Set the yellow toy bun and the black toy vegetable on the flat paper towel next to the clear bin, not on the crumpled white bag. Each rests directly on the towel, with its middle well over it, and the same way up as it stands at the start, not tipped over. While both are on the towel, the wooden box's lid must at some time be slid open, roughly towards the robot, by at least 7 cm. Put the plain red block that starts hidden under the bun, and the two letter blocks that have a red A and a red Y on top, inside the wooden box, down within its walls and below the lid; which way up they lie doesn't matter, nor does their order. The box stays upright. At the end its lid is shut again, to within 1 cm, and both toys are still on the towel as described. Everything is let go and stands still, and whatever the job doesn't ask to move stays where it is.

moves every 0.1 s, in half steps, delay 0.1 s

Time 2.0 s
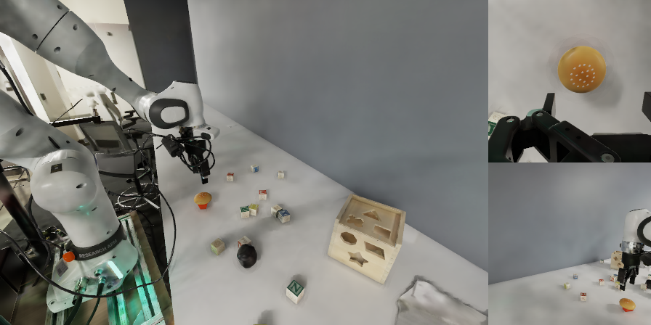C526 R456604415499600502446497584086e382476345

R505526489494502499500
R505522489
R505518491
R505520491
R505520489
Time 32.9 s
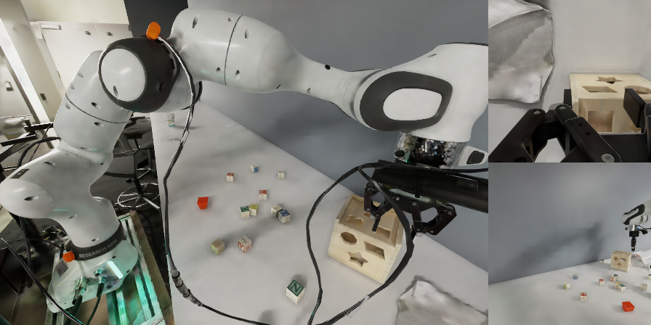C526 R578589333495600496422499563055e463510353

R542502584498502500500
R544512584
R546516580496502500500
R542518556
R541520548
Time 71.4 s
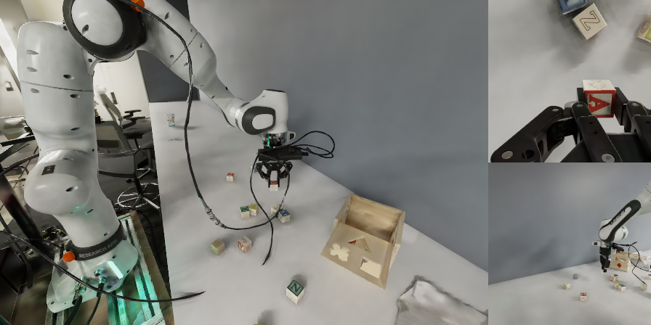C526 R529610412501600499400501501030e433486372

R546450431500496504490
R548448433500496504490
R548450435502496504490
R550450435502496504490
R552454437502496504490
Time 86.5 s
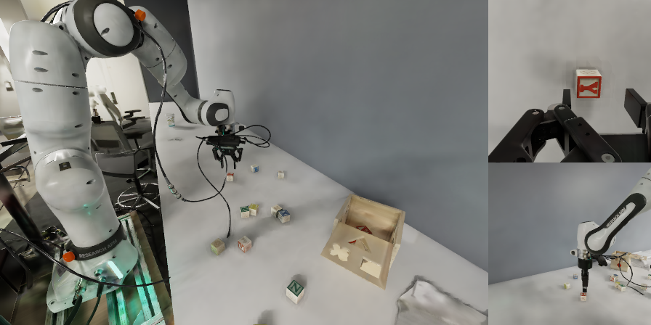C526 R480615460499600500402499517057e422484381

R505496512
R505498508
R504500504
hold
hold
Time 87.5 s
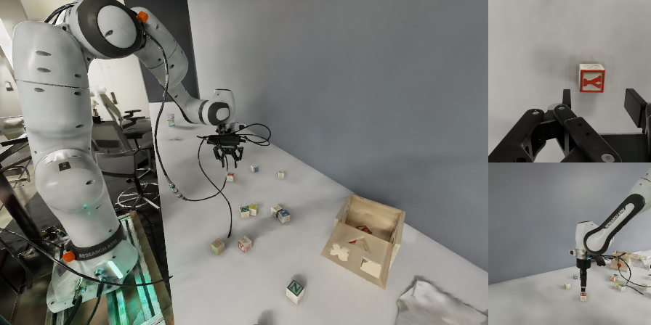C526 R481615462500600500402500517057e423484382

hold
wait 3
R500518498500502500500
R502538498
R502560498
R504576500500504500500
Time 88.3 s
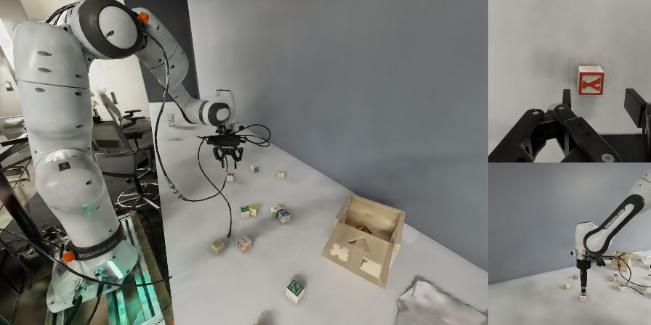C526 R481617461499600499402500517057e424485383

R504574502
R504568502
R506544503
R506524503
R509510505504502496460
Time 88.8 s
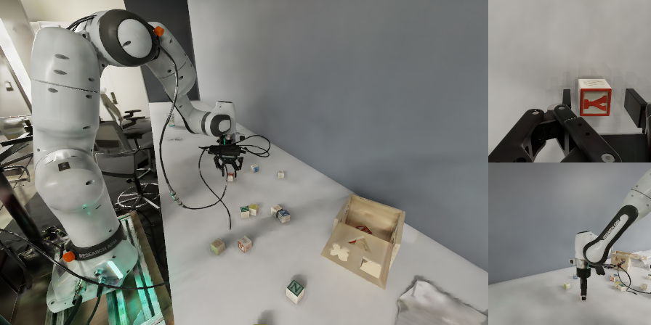C526 R480628461498600498402498518057e428488387

R509502505504502496460
R508502503504502496460
R508502503504502496460
R506504501502502498466
R502504500502502498470
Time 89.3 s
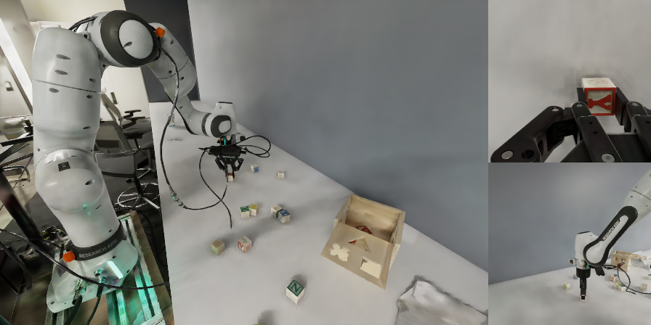C526 R481627462499600499402500519030e428489387

R500480498500500500470
R498456496500500500470
R508434483
R519414470500498500490
R531410451498496502490
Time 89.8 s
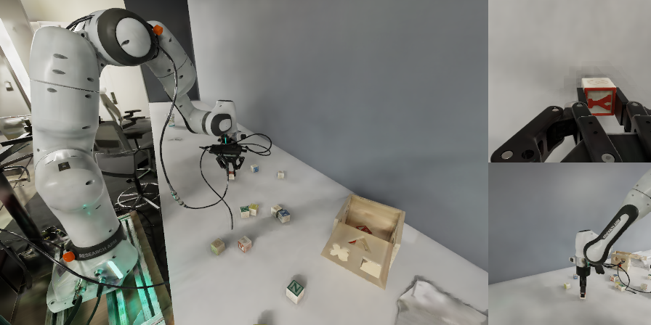C526 R483624462501600500402501520030e427488386

R538416438498494504490
R543430429498492504490
R545442427501492506490
R543452426501492506490
R541456426501492508490
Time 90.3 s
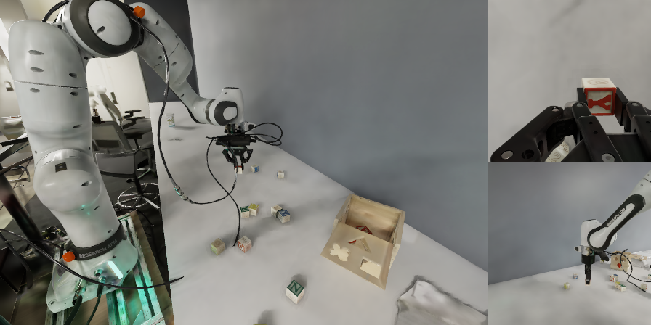C526 R495612450503600499402503518030e424483378

R539458428501492508490
R539456430501492508490
R542454432503490508490
R544454433503490508490
R546452435503490508490
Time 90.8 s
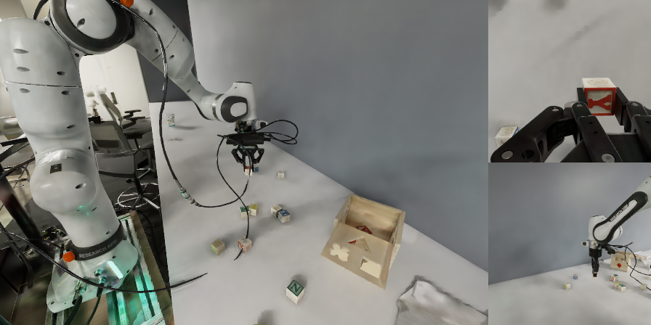C526 R505607438503600498401503515030e423482374

R546454437503490508490
R546454439503490508490
R547454441503490508490
R547454441503490508490
R547454441505490508490
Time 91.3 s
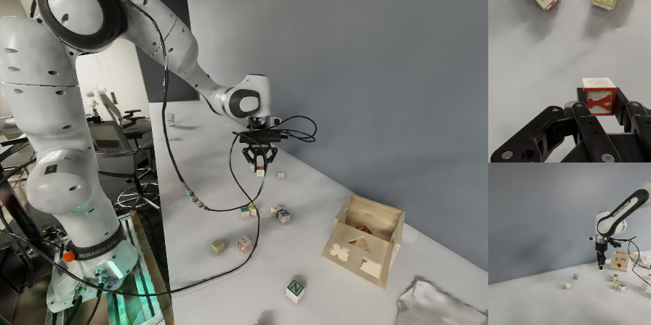C526 R517600424503600498401503511030e424481370

R549454443505490508490
R549454443505490506490
R549454443505490506490
R549456445505490508490
R549458445505488508490
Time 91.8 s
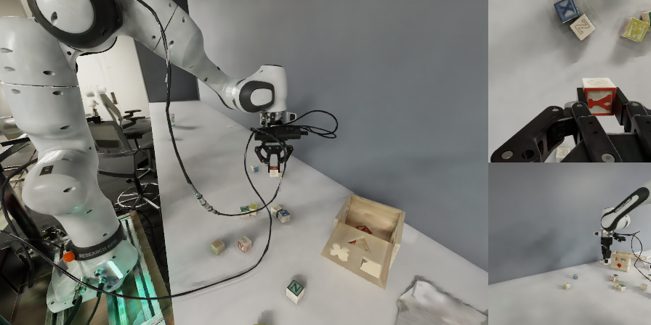C526 R527594412503600497400503508030e425481367

R553460447505488508490
R555462446505488508490
R557466448505490508490
R559468450505490508490
R562468452505490508490
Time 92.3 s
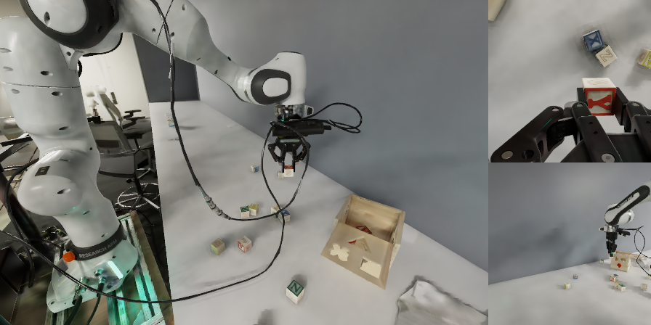C526 R538587399503600497400503504030e428482365

R562470452507488507490
R564470452507488507490
R565478449507488507490
R567482447507490507490
R567492447507490507490
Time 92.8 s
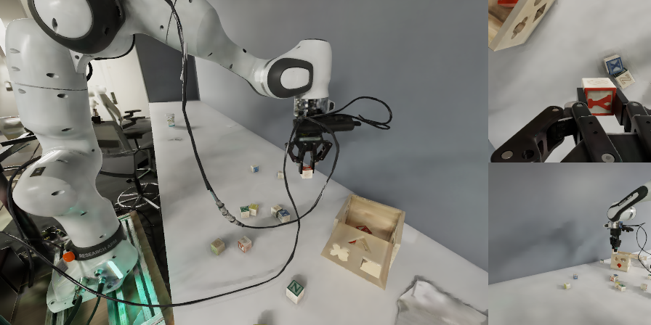C526 R550581385503600497400503500030e434485364

R569498447507490507490
R569504449507490507490
R569508449507488507490
R572510451507488507490
R571512449509490505490
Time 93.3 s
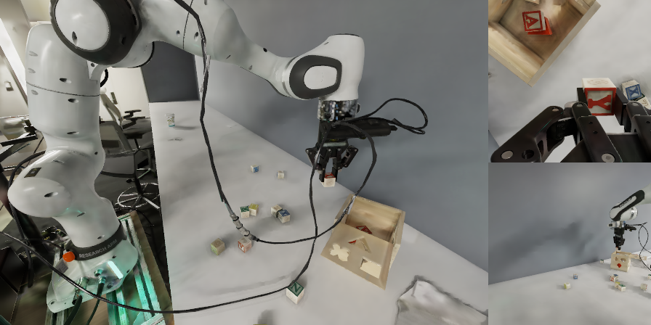C526 R562582372502600496400502497030e443490363

R574514451509490505490
R570516451509490505490
R553512471509492505490
R548512477509492505490
R543510484509492505490
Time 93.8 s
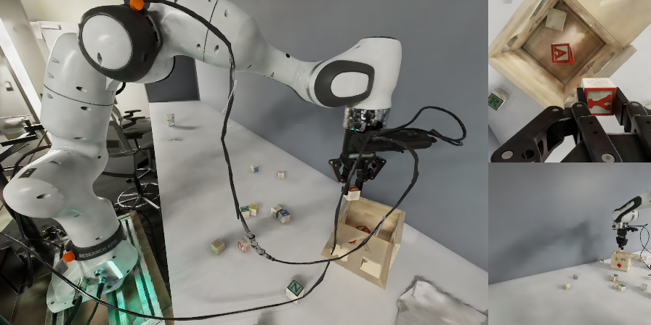C526 R573585361502600496400502495030e452498361

R539508484509492505490
R535506487509492505490
R525504494509492505490
R522504498510494503490
R520504500510494503490
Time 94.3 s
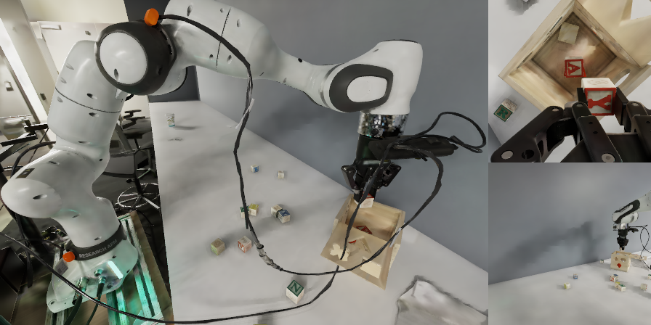C526 R577586357501600495400501493030e457502360

R518502500510494503490
R516502498511494505490
R516504498511494505490
R516504500508494503490
R514504503508494503490
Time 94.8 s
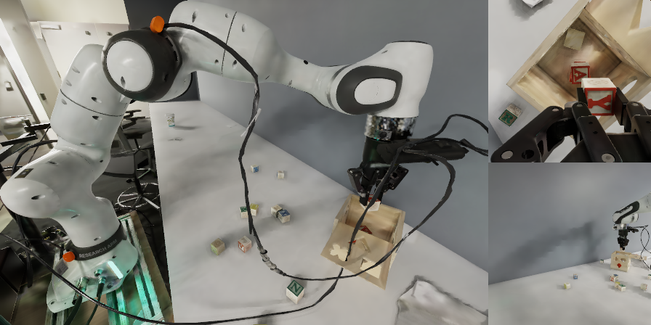C526 R580587354501600496400501493030e460505359

R509502507508494503490
R505500510510494503490
R503498512511494505490
R501498512511494505490
R501498512510494503490
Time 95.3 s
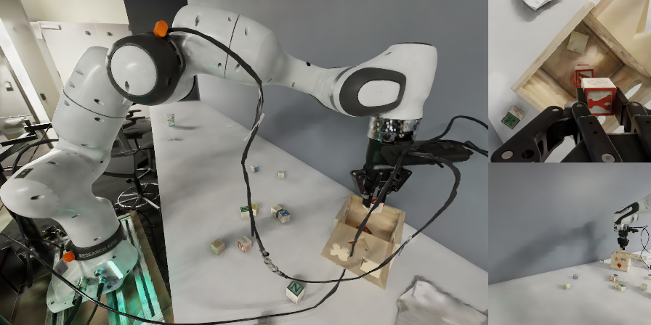C526 R581587353501600496400501493030e461507359

R503500510508496503490
R503500506506498501490
R501500506
R500500504
hold
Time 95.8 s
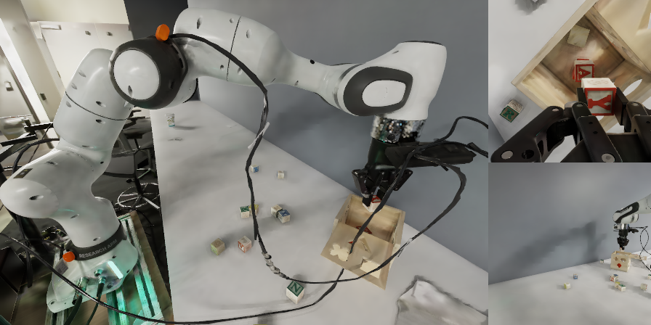C526 R582587354500600500400500491030e462508358

hold
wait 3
R500518502
R500536504
R500558504
R502572504
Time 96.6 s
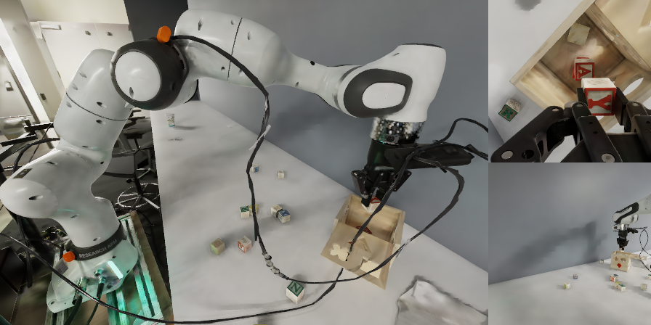C526 R582590355499600500400499491030e463509358

R502562502
R502556500
R500546500
R500538500
R500534500
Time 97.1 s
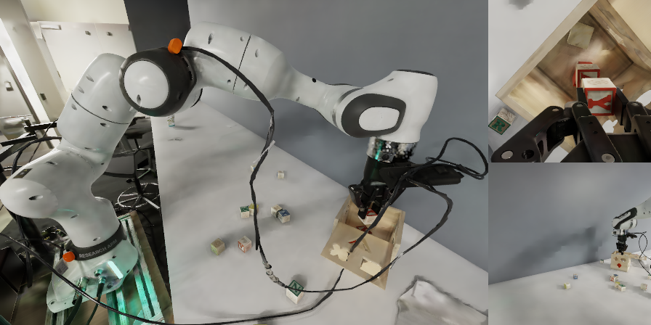C526 R582600355498600500400498491030e464512358

R500524500
R500522500
R500522502
R500524502
R500526502
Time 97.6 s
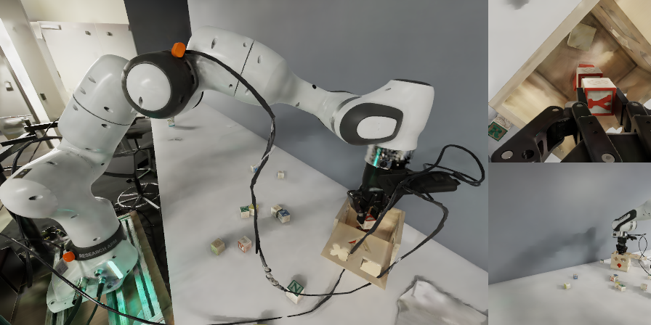C526 R582603355498600500400498491030e465513358

R500526500
R500520500
R498512500
R498508500
R498504502
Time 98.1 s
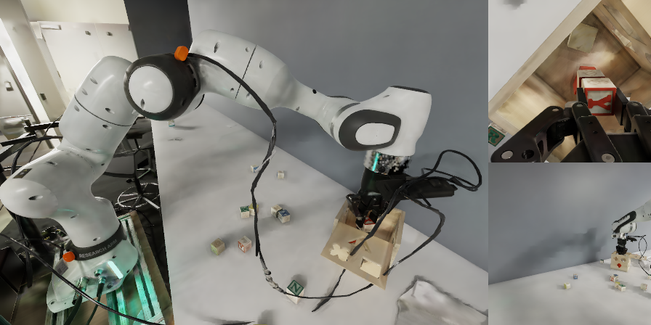C526 R582606355498600500400498491030e465513358

R498504502500500496518
R498504502500500496518
R496502500500500498518
R494500501500500500511
R494496501
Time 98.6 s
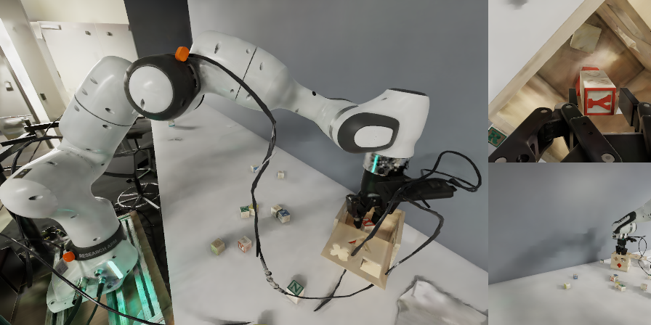C526 R582608355499600500400499491048e465513358

R494494501
R496494500
R498494500
R498498500
hold
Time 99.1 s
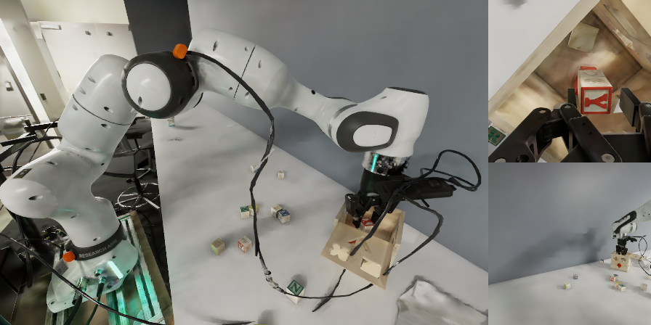C526 R582606355500600500400500491048e465512358

hold
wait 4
R502478502
R502456502
R502432500
R500412498
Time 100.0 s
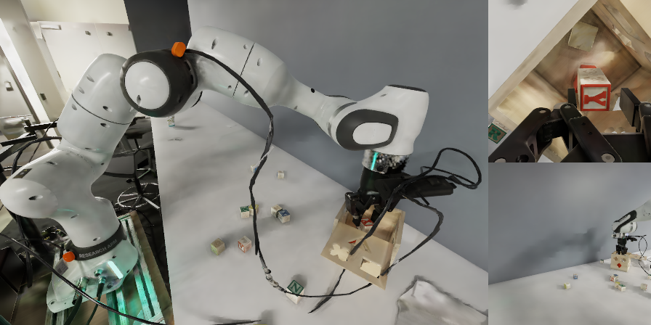C526 R582603356500600500400500491048e464511358

R495412492496514502500
R490418485494530503500
R485436473492542503508
R480452464490550503508
R478470460490552503506
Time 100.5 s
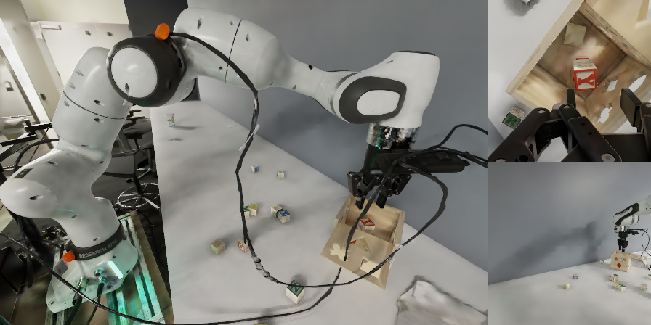C526 R580589354501600500400501506056e461507358

R472480457490554503500
R468492457490554505500
R462496457490554505500
R460500456490554505500
R460500456490554505500
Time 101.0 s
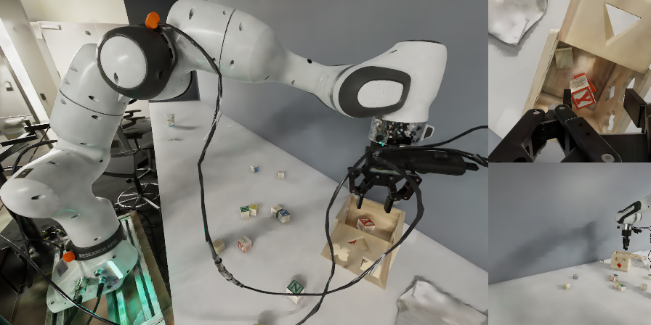C526 R577587347499600497407500537056e459504358

R460504456492550505500
R462506459492544505500
R466508465494538505500
R475504474494528503500
R480504480496518502500
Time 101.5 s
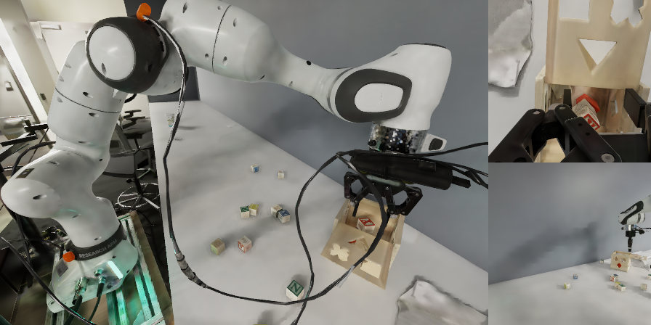C526 R571589340495600495419499559056e457502357

R484504483496512500500
R487506485496508500500
R487506485496508498500
R488506483496506498500
R490506483496506498500
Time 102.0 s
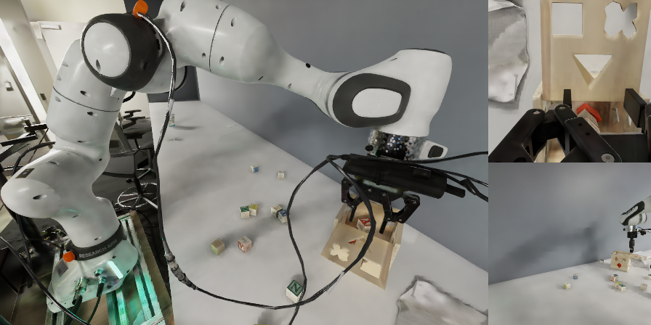C526 R569591338494600495422499562056e456501357

R493502487496506498500
R495498490496504498500
R497496494
R499494494
R501494494
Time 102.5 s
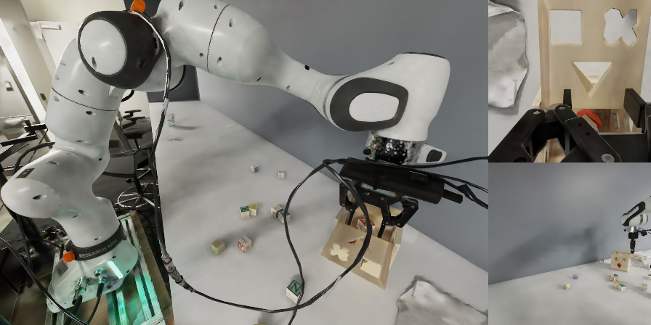C526 R568592337494600495422498563056e455500357

R501494494
R499496494
R500498496
R500498496
hold
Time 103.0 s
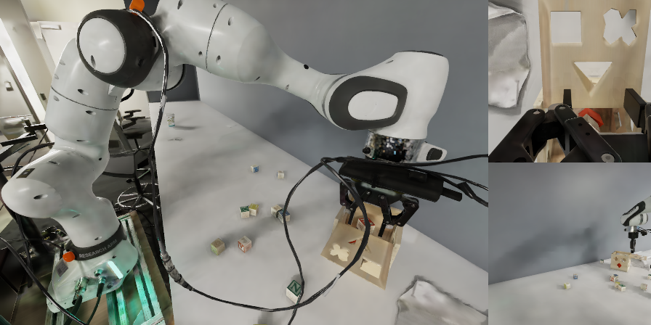C526 R568591337495600494423500564056e455500357

hold
hold
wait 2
R500510500
R500520500
R500528500
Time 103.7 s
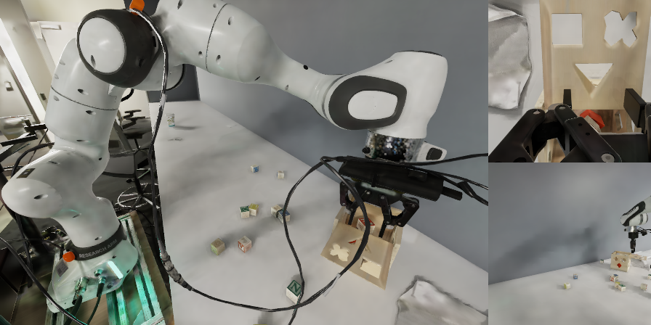C526 R568592336495600493423500564056e455500357

R500532500
R502534502
R504534502
R506532501
R508532503
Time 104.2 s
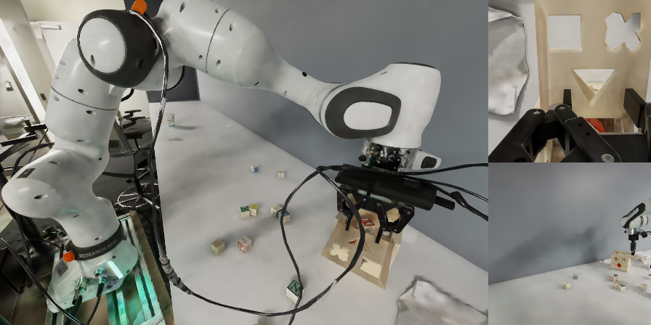C526 R567596336495600493423500564056e455500357

R508532503
R510530503
R510530503
R510528503
R511526505
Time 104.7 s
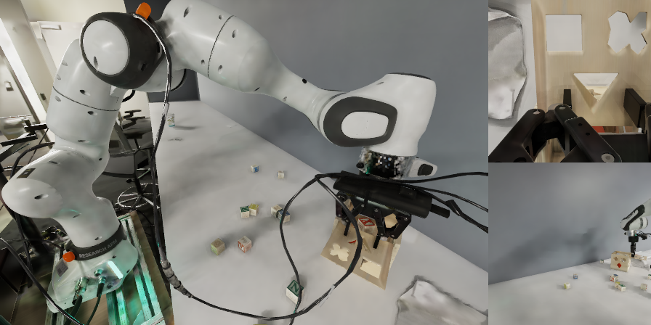C526 R567599336495600493423501564056e456500358

R510530503
R513530509
R517530512
R526530524
R533530531
R542530544
R551530553
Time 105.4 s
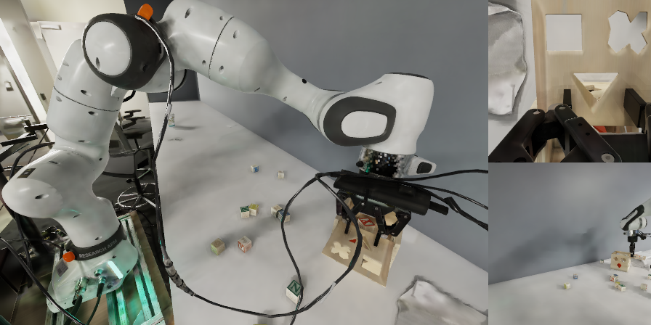C526 R568599338496600492423502563056e456501358

R556530559
R556530559503502506500
R556532559503502506500
R556532559503502506500
R556532559505502506500
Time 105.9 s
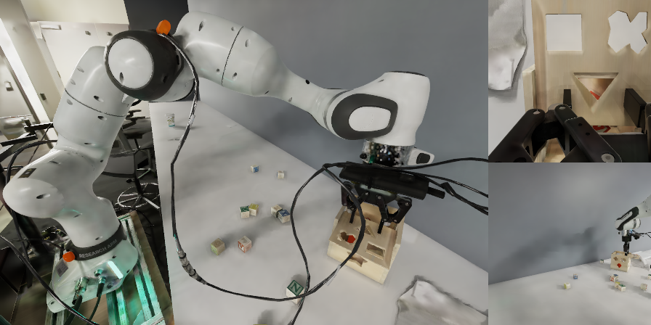C526 R576599346497600492423503563056e460507361

R554532557505502506500
R544532544505502506500
R540532540505502506500
R538532537505502506500
R536532535507500505500
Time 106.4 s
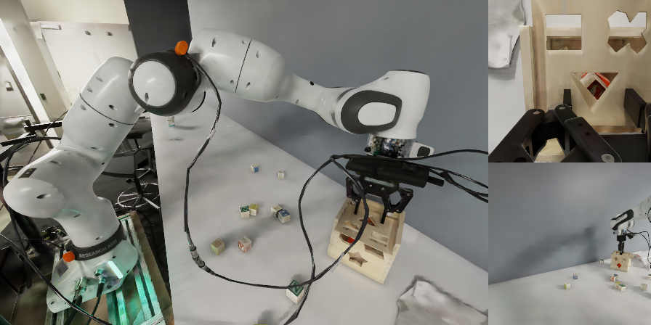C526 R582599354496600491423503564056e465514362

R531532533506500503500
R527532526506500503500
R524532524506502503500
R522532522506502503500
R522534524506502503500
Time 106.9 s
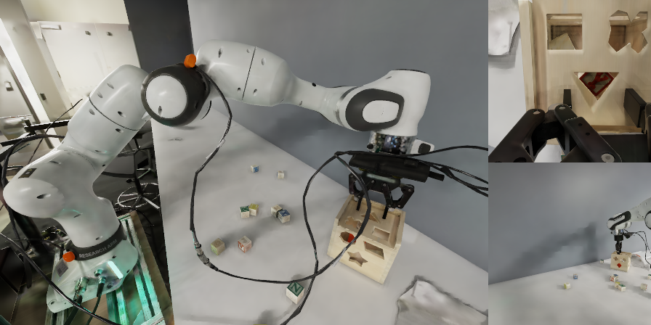C526 R586599358496599490423503563056e468520363

R522534524506502503500
R520534520507502505500
R515534515509502505500
R513534511508500503500e521550490
R511534509508500503500
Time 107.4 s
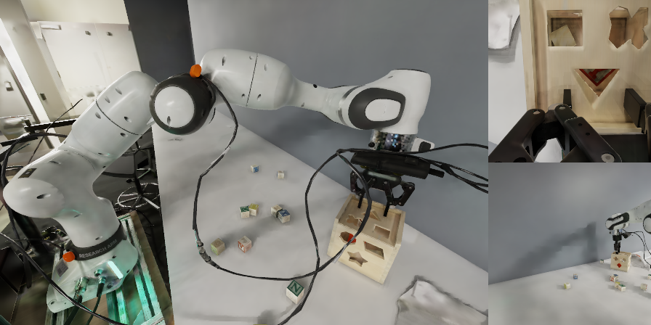C526 R588599360496599490423503564056e470524364

R507534509508500503500
R507534509508500503500
R507534509508502503500
R507534509508502503500
R507532509508500503500
R507532509506500503500
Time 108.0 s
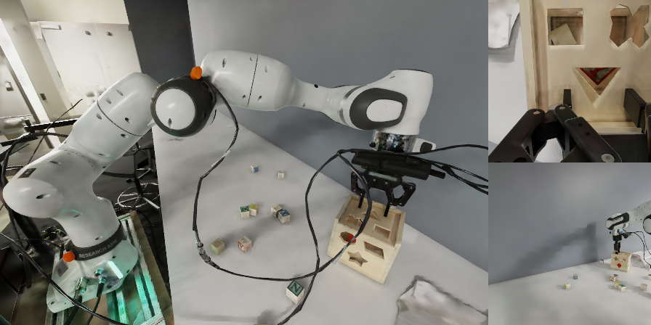C526 R588599360496600491423502564056e471525363

R507532509506500503500
R507532509
R507532509
R507532509
R507532509
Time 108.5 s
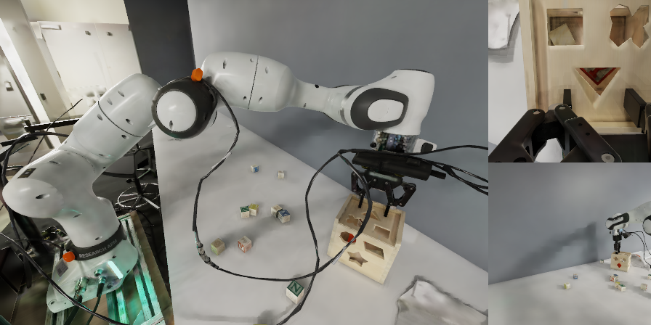C526 R588599360495599491423502564056e471526363

R507532509
R507510507
R505486508
R500460502504498502531
R495434494504498502531
R487416485506500501528
R480406476504498502518
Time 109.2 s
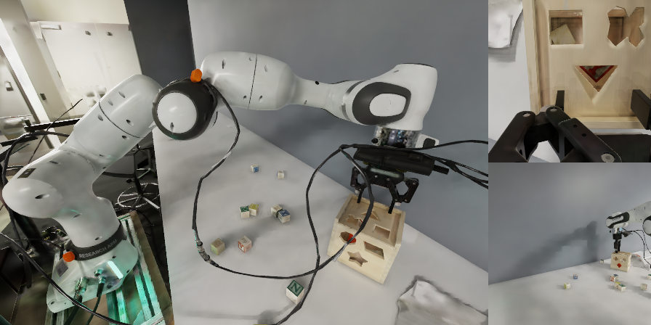C526 R588595360495599491424502564073e471526363

R473412474504498502508
R471420475
R474448482504496504500
R477472490502496504500
R481490494503496506500
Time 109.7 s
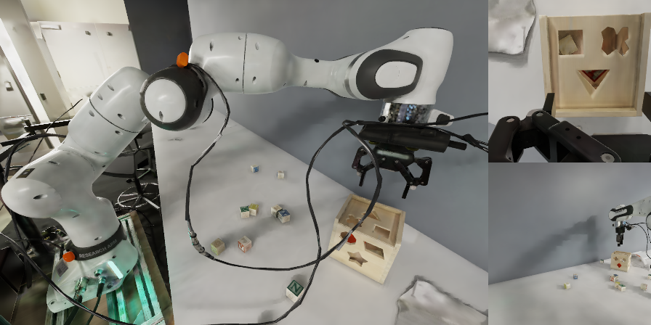C526 R586581356496600493425502566086e469520361

R484498498503494506500
R486498497502494504500
R488496497502494504500
R488494499
R492492499
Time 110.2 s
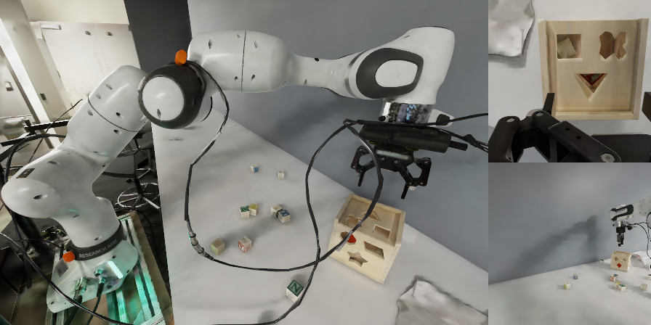C526 R585582355495600493424501564086e469519360

R494492501
R496496500
hold
hold
hold
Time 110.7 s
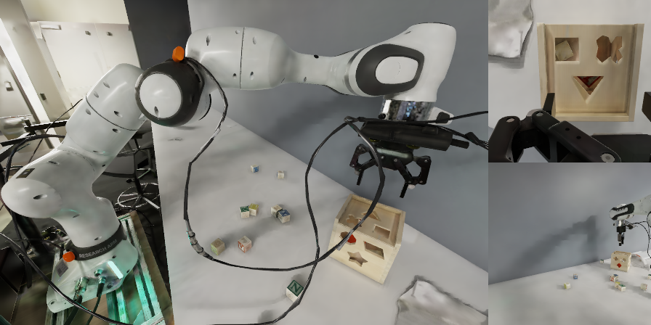C526 R584580355494600493423500564086e468518360

R502502504
R504500504
R504500504
R504500502
hold
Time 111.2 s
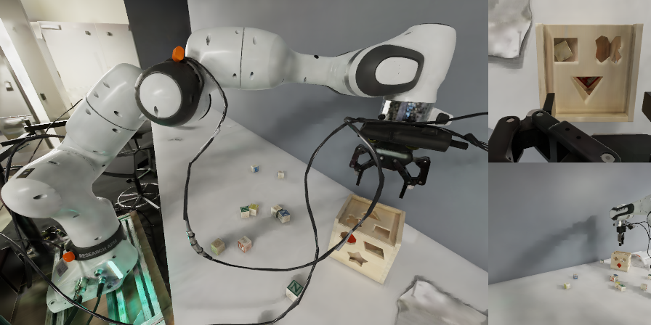C526 R583581355494600494423499564086e468518360

hold
hold
hold
hold
hold
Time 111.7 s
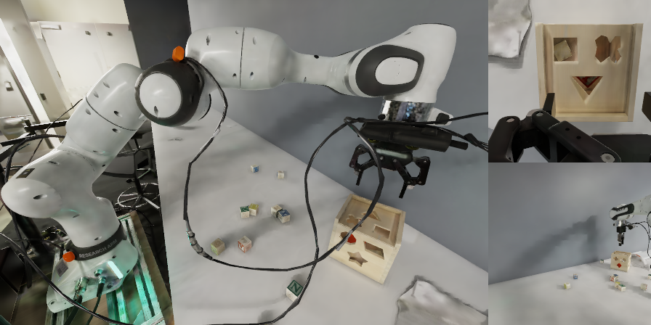C526 R583581355494600494423499564086e468518360

hold
hold
hold
hold
